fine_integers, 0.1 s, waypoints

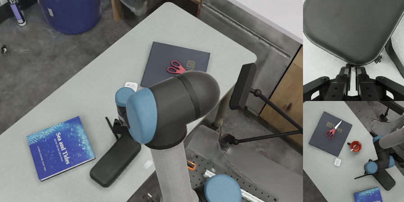R 440 -122 36, 0 0 -100, 93 38 0, 7. Camera 51 342 1304, 26 -43 -86, -85 -52 0
43956,-12200,3559,17479,26074,-12,654

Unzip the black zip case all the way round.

43537,-12505,3363,18243,25537,-16,0
